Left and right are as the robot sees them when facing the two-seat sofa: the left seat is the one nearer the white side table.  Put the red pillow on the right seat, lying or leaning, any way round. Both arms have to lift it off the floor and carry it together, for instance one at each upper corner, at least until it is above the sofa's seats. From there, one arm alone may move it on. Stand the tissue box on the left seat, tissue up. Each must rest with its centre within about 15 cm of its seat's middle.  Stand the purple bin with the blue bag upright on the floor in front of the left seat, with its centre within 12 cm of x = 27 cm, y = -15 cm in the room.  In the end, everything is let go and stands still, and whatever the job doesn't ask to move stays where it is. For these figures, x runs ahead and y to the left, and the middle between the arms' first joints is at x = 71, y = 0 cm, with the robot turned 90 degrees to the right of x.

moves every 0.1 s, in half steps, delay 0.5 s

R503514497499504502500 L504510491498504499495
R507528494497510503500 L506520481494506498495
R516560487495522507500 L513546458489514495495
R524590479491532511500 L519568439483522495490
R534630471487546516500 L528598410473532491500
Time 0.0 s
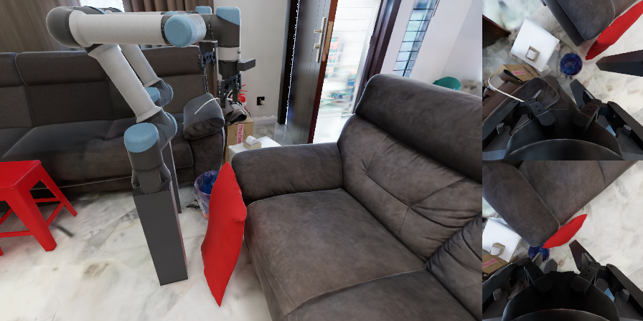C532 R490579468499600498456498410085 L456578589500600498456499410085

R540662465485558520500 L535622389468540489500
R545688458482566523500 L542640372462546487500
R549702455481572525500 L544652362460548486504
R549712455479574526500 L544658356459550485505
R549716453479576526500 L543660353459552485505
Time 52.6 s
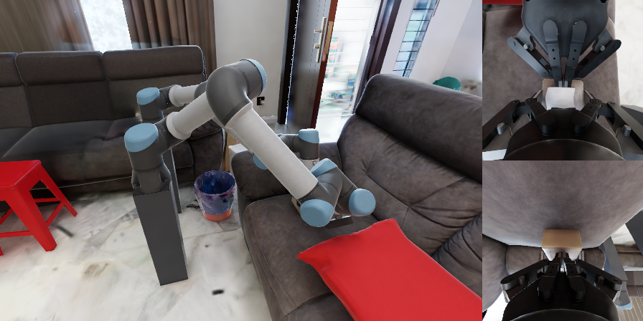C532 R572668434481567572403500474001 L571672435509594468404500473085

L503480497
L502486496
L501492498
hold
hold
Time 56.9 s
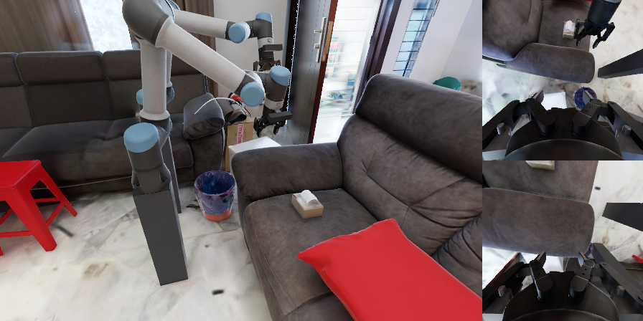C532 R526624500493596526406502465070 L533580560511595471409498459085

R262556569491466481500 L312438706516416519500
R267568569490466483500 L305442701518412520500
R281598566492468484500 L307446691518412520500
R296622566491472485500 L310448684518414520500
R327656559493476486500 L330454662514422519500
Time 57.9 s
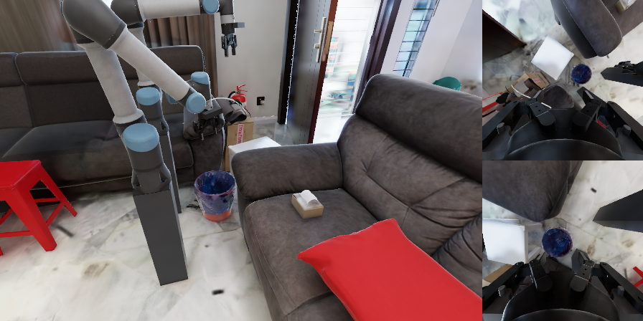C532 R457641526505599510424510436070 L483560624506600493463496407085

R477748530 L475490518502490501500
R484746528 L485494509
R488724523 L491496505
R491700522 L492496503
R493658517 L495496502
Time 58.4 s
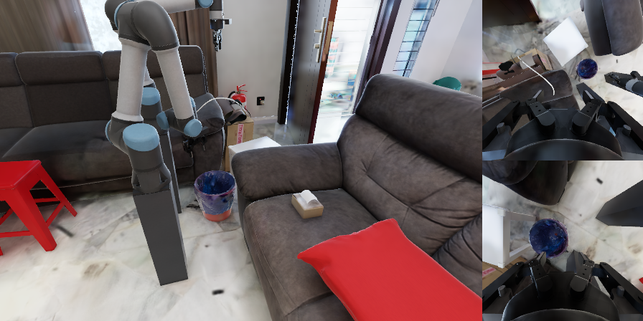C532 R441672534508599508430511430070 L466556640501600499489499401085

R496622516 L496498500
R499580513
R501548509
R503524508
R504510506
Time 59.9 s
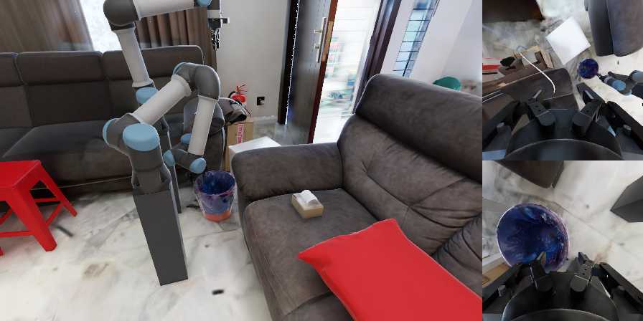C532 R438720539509599509430512430070 L464555642501600500493500400085

R499554497
R500582496
R498602495
R498614495
R498616495
R498614495
R498600495
R498584495
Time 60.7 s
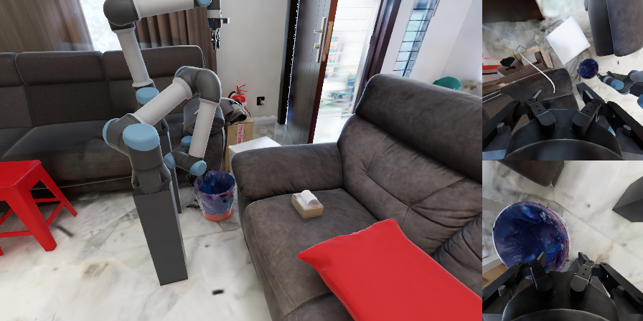C532 R438725539509599509430512430070 L464555641501600500492500400085

R498560495
R498538495
R500522496499500502460
R499512497499500502460
R499508497500500500460
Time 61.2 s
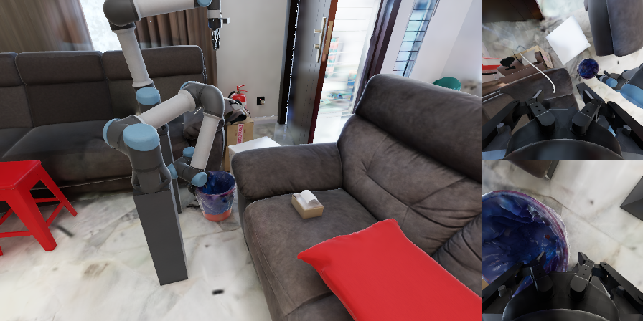C532 R438743539509599509430512430070 L464555641500600500492500400085

R497506497
R498504495500500500460
R499502497500500500460
R499500497500500500470
R500500500500500500470
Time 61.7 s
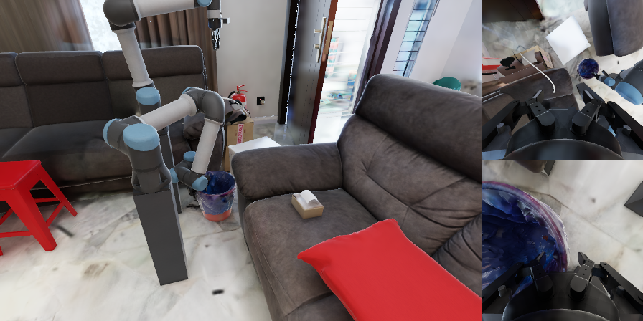C532 R438747539509599509430512430063 L464555641500600500492500400085

R500498500500500500480
R500498500500500500492
R500498500500500500492
R500498500500500500493
hold
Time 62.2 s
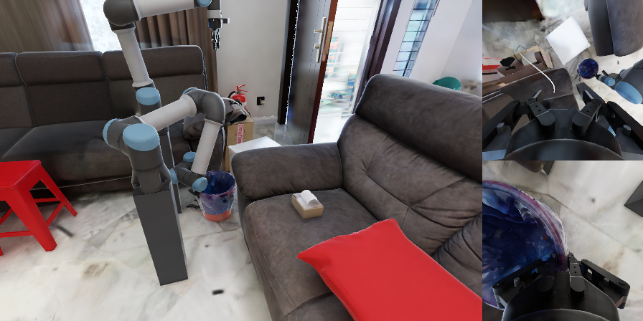C532 R438748539509599509430512430014 L464555641500600500492500400085

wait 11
R500486500
R500472500
R500440500
R500410500
R501368498
R501334498
R502306494500498500492
R503290493500496500492
R503280488
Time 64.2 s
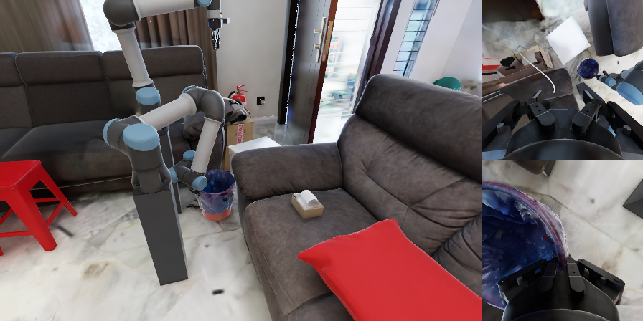C532 R438744539509599509430512430008 L464555641500600500492500400085

R503274486500494500492
R504272484500492500492
R505272483500492500492
R503272482500490500492
R504272480500490500492
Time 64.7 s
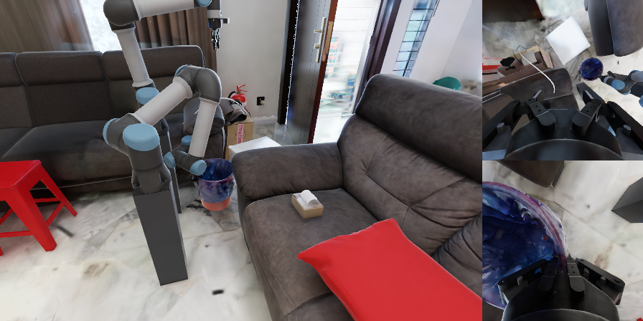C532 R439716539509599509431512429008 L464555641500600500492500400085

R504272480500490500492
R504272480500490500492
R506276481500490500492
R506278481499492502492
R505296483500492500492
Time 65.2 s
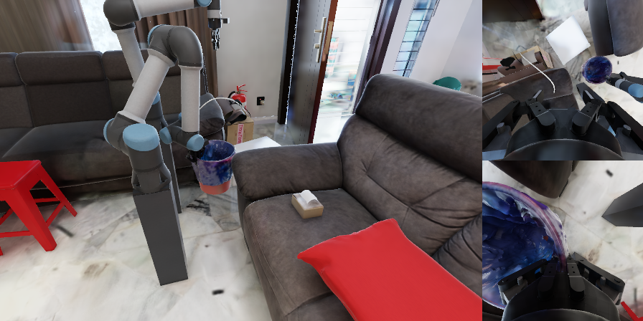C532 R440685537508599509433512426008 L464555641500600500492500400085

R504314484500492500492
R505352489
R504384491
R504422495
R503452499
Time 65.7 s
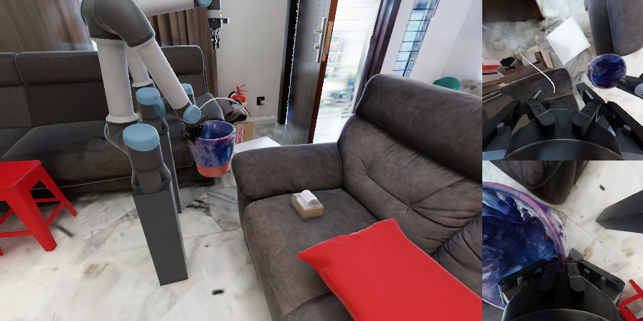C532 R441651535508599509437512423008 L464555641500600500492500400085

R502474501
R503486503
R503492503
R503494503
R503496503
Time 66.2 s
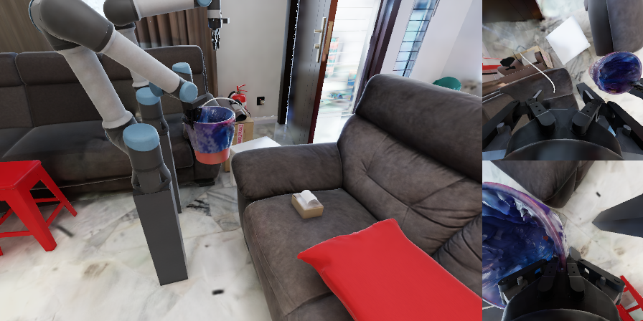C532 R442630533507599509439512421008 L464555641501600500492500400085

hold
hold
hold
hold
hold
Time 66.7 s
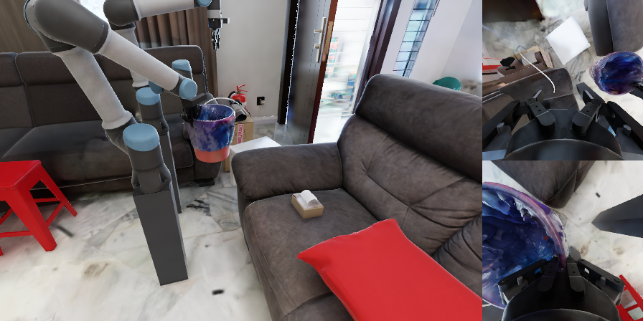C532 R442628533507599509440512421008 L464555641501600500492500400085

R501486498
R502470496
R507432488500496500492
R512398481
R528360458500492500492
R544330436500490500492
R570328399500486500492
R590334370500484500492
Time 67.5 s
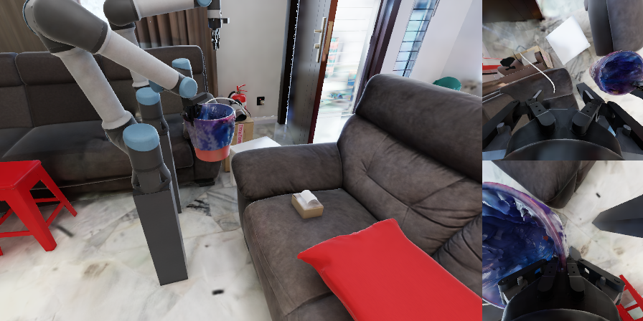C532 R442626533507599510440512421008 L464555641501600500492500400085

R611366340500484500492
R626396320500484500492
R634434304500486500492
R638462295500486500492
R629484285500486500492
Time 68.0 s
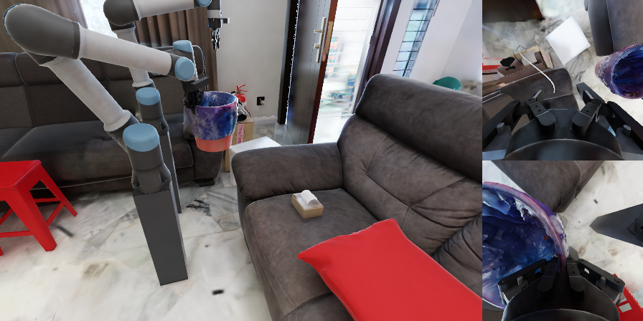C532 R449603524507599510444512418008 L464555641501600500492500400085

R621496277500486500492
R602502267500486500492
R583504260500484500492
R560506254502484501492
R540508250502484501492
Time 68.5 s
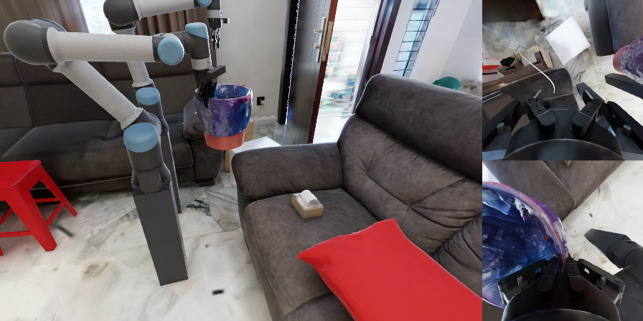C532 R468591499506599510450512414008 L464555641501600500492500400085

R516508249502484501492
R497510248502486501492
R476510252500486500492
R460510255500486500492
R446508257500486500492
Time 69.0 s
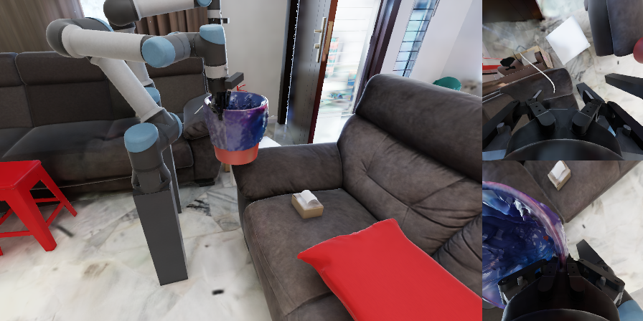C532 R483591464505599510457512411008 L464555641501600500492500400085

R438508261502486501492
R433518263502486501492
R428528265502486501492
R427560278500488500492
R426590290500488500492
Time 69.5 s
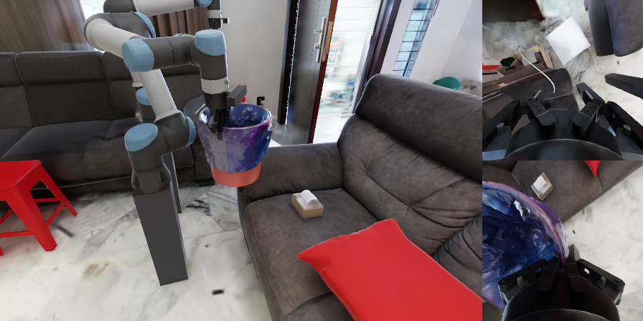C532 R483592423505599511464512407008 L464555641501600500492500400085

R431634325500490500492
R435670357500492500492
R444702404501494503492
R453724442
R459738474
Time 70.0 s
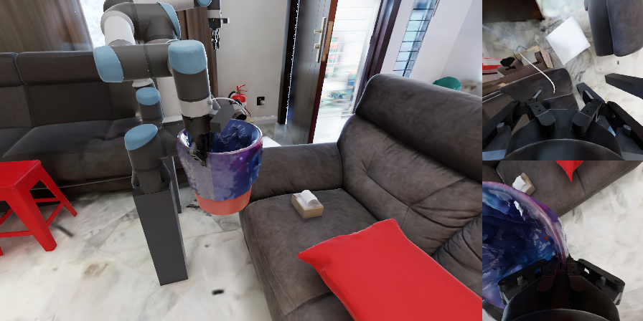C532 R473597388504599512471512405008 L464555641501600500492500400085

R465744496
R468746509
R471748514
R473748517
R477748519
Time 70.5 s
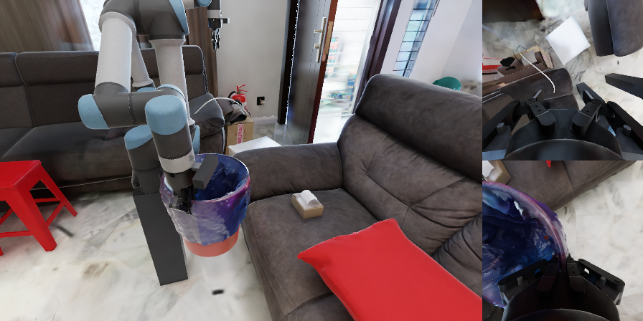C532 R466620370503599511474512404008 L464555641501600500492500400085

R482748518
R484748517
R489748517
R491750516
R494750515
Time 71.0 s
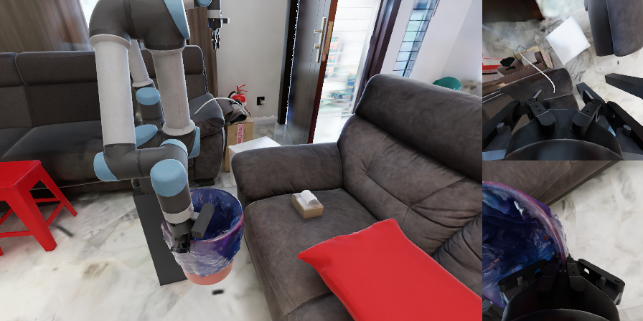C532 R461661369503599511475512404008 L464555641501600500492500400085

R495750513
R497742512
R497734512
R497704512
R497676512
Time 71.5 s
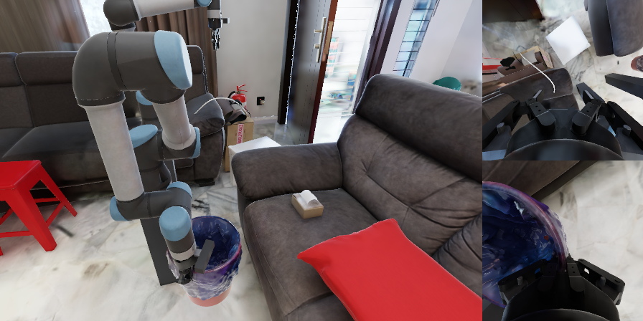C532 R459694370503599511475512404008 L464555641501600500492500400085

R497636512
R498604510
R498580510
R499564508
R499544508
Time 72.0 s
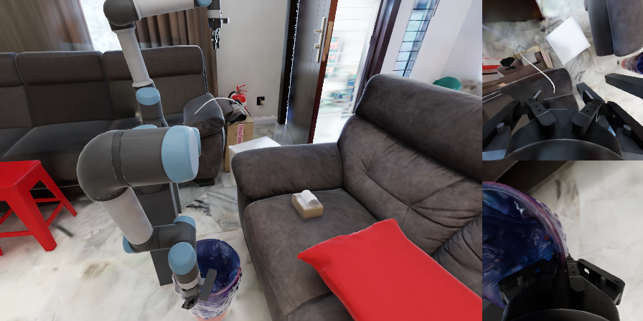C532 R459729370503599511475512404008 L464555641501600500492500400085

R497528507
R497516507
R497508507
R500506506
R500504506
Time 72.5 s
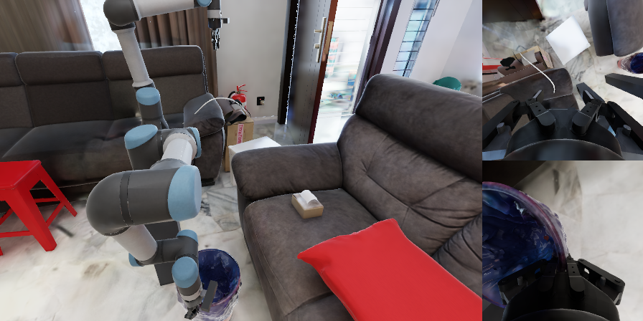C532 R459745370503599511475512404008 L464555641501600500492500400085

R500504506
R500502506
R500502504
hold
R499500502501500498540
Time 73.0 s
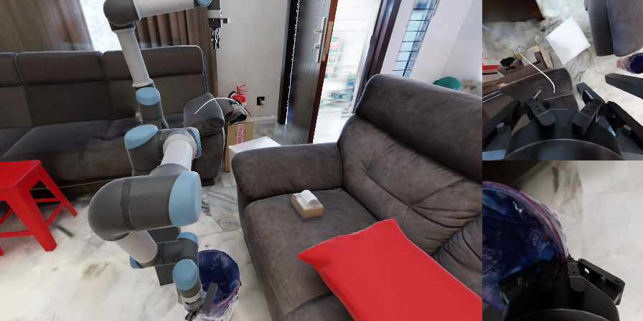C532 R459747370503599511475512404008 L464555641501600500492500400085

R499500502501500498540
R499500502500500500540
R499500502500500500540
R499498502500500500532
R500498500500500500517
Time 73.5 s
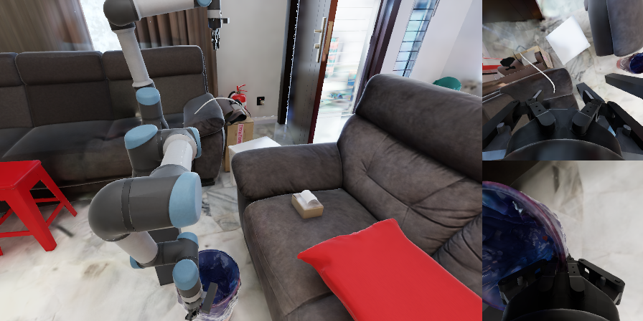C532 R459748371503599512474512404008 L464555641501600500492500400085

hold
hold
hold
hold
hold
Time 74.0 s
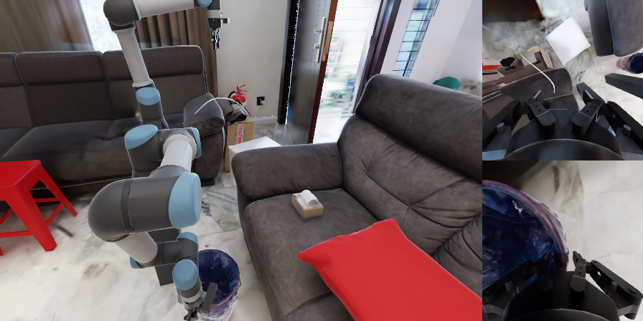C532 R459748371503599512475512404047 L464555641501600500492500400085

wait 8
R500486500
R500472500
R500436500
R501406503
R503364503
R505332504
R517308507
R528292511
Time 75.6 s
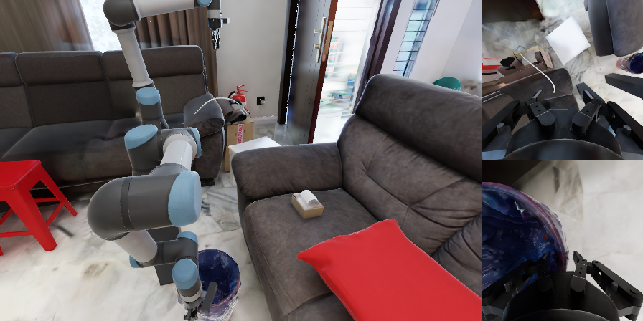C532 R459746371503599512475512404050 L464555641501600500492500400085

R543288516
R556286521
R566286525
R571288527
R573290528
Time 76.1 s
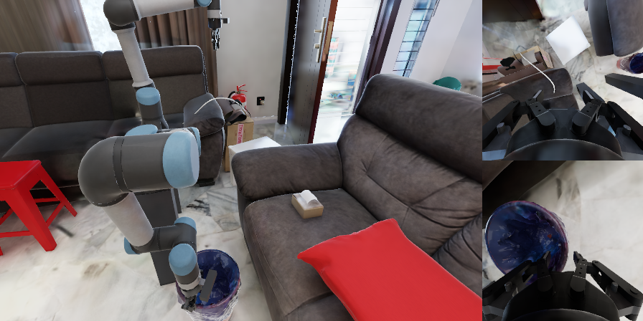C532 R460725371503599512474512404050 L464555641501600500492500400085

R575292528
R569308526
R564326524
R551360517
R540390512
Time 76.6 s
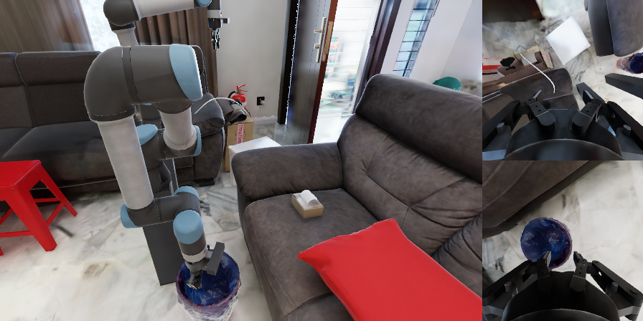C532 R468693373503599512474512404050 L464555641501600500492500400085

R527428509
R517456505
R510476502
R506488500
R503494497
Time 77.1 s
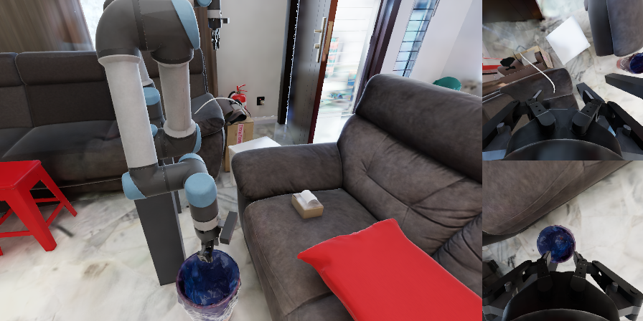C532 R478666376503599512474512404050 L464555641501600500492500400085

R503498497
hold
hold
hold
hold
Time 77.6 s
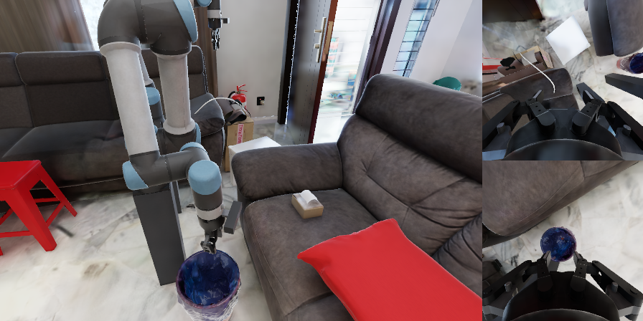C532 R480659377503599512474512404050 L464555641501600500492500400085

hold
hold
hold
hold
hold
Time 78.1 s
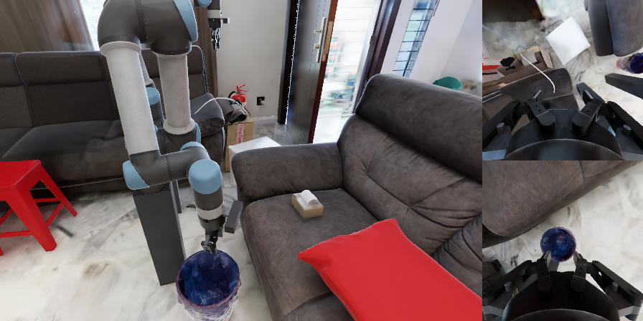C532 R481658377503599512475512404050 L464555641501600500492500400085

hold
hold
hold
hold
hold
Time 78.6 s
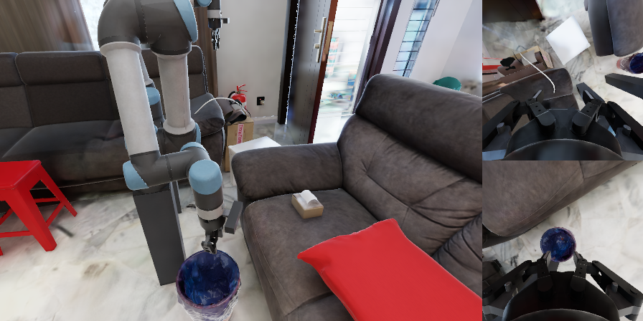C532 R481659377503599512475512404050 L464555641501600500492500400085

hold
hold
hold
hold
hold
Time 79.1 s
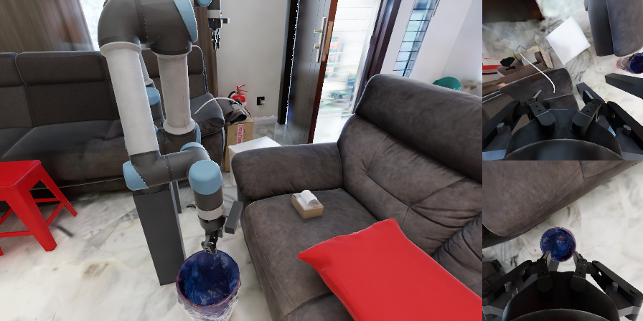C532 R481659377503599512475512404050 L464555641501600500492500400085

done
